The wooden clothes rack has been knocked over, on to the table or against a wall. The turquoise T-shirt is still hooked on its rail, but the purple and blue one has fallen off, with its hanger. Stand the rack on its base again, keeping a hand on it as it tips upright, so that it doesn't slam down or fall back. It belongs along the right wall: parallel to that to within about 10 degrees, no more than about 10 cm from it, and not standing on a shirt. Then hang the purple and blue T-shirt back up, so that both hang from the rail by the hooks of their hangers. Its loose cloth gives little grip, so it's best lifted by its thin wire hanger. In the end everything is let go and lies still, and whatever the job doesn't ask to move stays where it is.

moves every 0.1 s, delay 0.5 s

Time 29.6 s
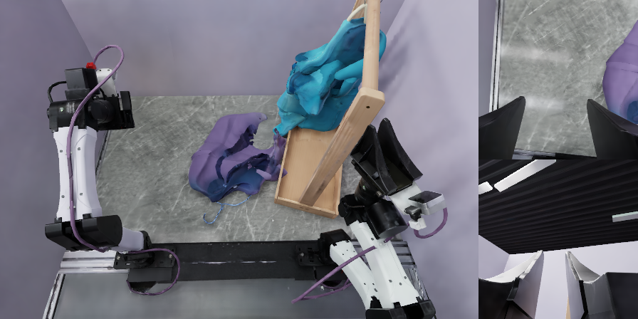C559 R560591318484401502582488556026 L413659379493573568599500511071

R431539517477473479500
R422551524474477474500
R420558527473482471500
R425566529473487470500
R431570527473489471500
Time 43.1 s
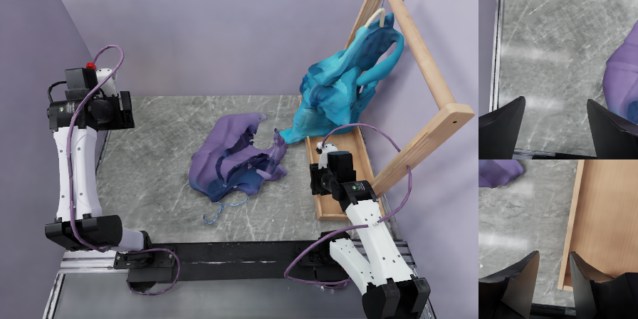C559 R565707351486576563596494529036 L413659379493573568599500511072

R453494513514465489500
R452497510514465489500
R452500507513465489500
R453503503514465489500
R453505499514465489500
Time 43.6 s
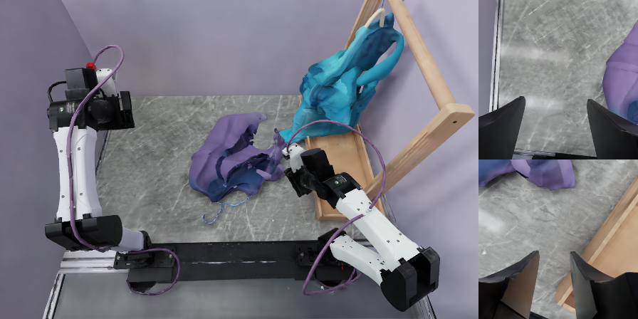C559 R550710353472577557575480563036 L413659379493573568599500511072

R452507495514464490500
R452509491514464490500
R453510488514464490495
R453511484515464491495
R454511481515464492494
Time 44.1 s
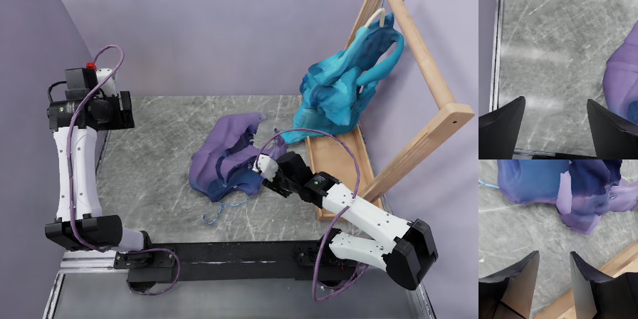C559 R531712353457575550531460586036 L413659379493573568599500511072

R454512478516464492500
R455511475516464493500
R455512472516464493500
R458512469516464494500
R459512466517464495500
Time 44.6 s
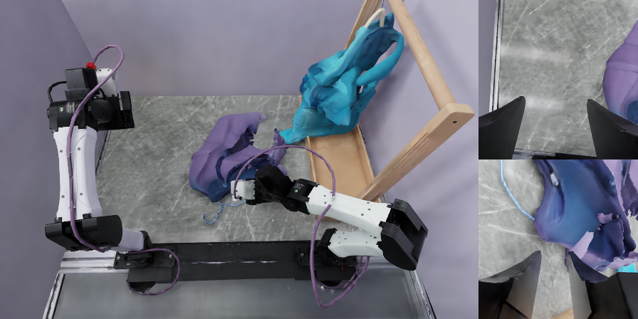C559 R514718347446574540485446583030 L413659379493573568599500511072

R465511466516467496500
R469509468514470497500
R477505477511477499500
R483503483508483500500
R491502490505490500500
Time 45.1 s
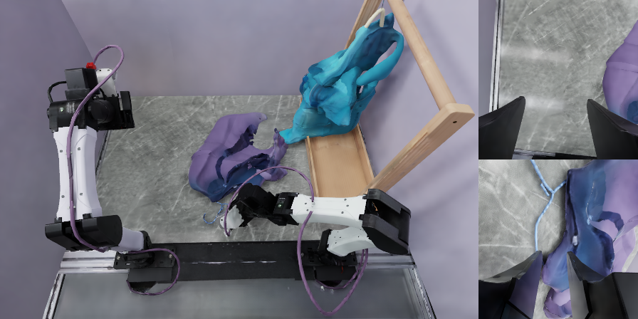C559 R498724335439574527447436556030 L413659379493573568599500511072

R494501493502494500500
R497502495500497500500
R499502496
R499502496
R499502496
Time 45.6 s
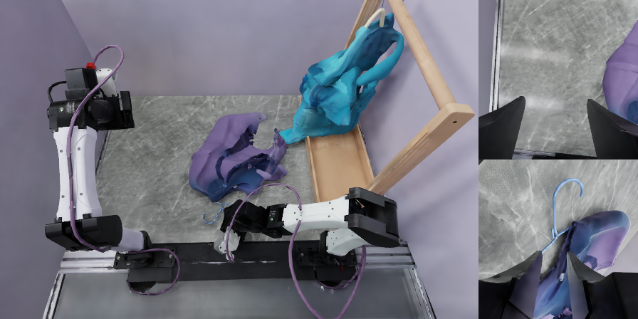C559 R491726328435573521435432533030 L413659379493573568599500511072

R500502496
R500502496
R500502497
R500502498
R500501499
R500501499
hold
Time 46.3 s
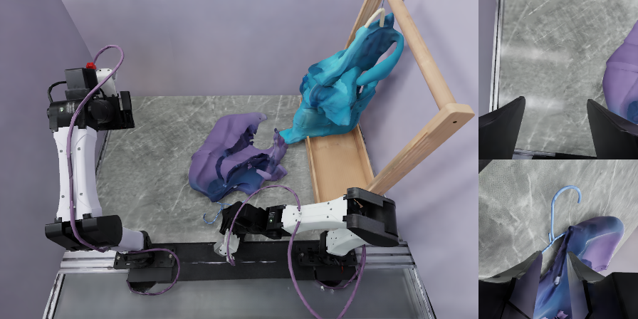C559 R491726328434573521434432531030 L413659379493573568599500511072

hold
hold
R499504503
R497507506
R493513511
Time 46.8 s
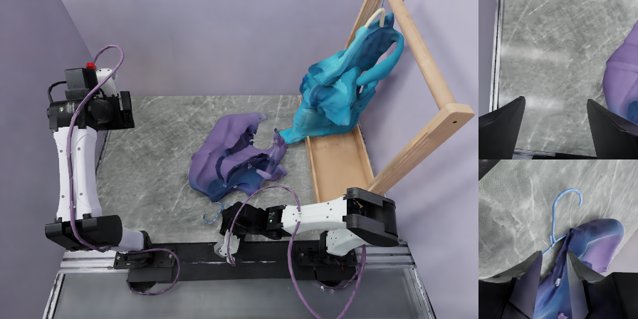C559 R491726327434573519434432531030 L413659379493573568599500511072

R490516514
R491511514
R488507512
R486502509502500504500
R484501509502500504500
R485500509501501503495
R484496510502501504495
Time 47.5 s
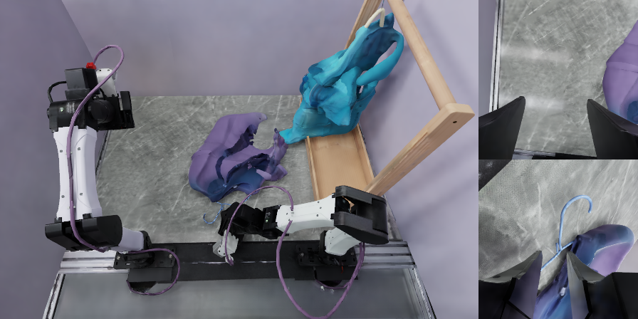C559 R490733329437575518432435533030 L413659379493573568599500511072

R485497509501501503500
R486497509
R488498509
R490499509
R493499508
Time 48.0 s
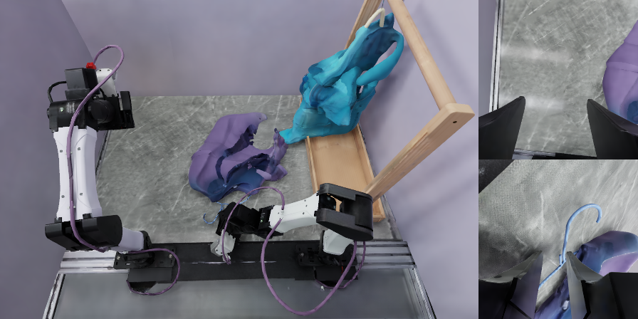C559 R486736330435574518432433531025 L413659379493573568599500511072

R496499506
R498499505
R499499505
R499500505
R500500503
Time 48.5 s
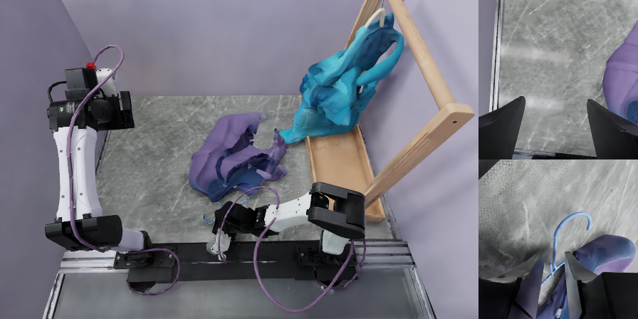C559 R483736332434572519434431530024 L413659379493573568599500511072

hold
hold
hold
R499501502500500500495
R498503504500500500495
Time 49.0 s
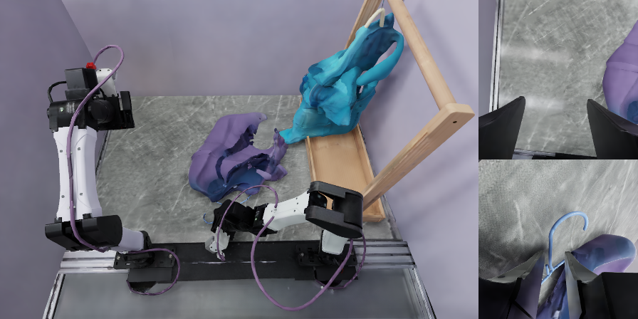C559 R482736333434572519434432531024 L413659379493573568599500511072

R498504504500500500487
R498504503500500500491
R499504501500500500483
R498503500500500501489
R498502500500500501495
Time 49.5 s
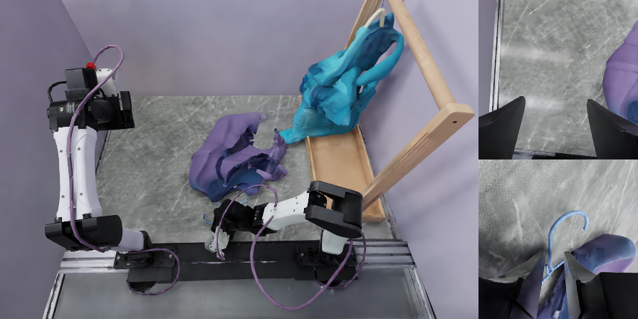C559 R482737333435573519434432532019 L413659379493573568599500511072

R498500501
R498500500
R498500500
R498500501
R498500501
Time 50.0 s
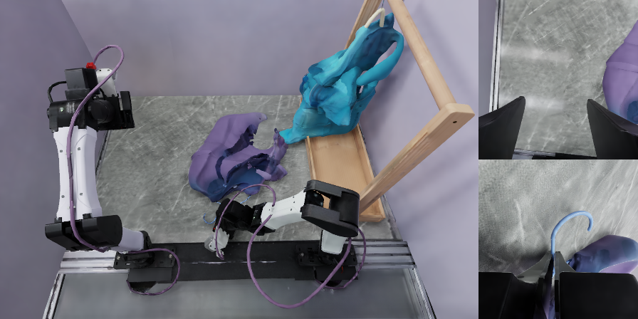C559 R482738334435574519433433532003 L413659379493573568599500511072

R498500500
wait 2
R498494502499502503498
R497487505498504505498
R495470511495509512498
R493452518492514518498
R494434523490518523498
